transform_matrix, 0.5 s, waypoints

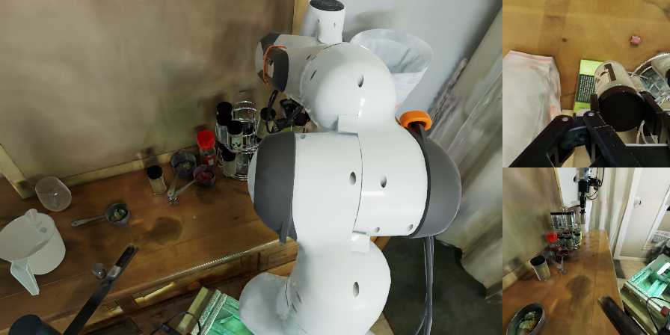R 517 223 229, 7 7 -100, -80 60 -1, 45. Camera -186 25 898, 56 28 -78, 46 -89 2
matrix: -0.598 -0.798 0.070 0.517 -0.795 0.602 0.071 0.223 -0.099 -0.013 -0.995 0.229; gripper: 0.045

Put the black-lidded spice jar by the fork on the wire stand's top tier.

matrix: -0.883 -0.460 0.088 0.576 -0.457 0.888 0.052 0.305 -0.102 0.005 -0.995 0.308; gripper: 0.027
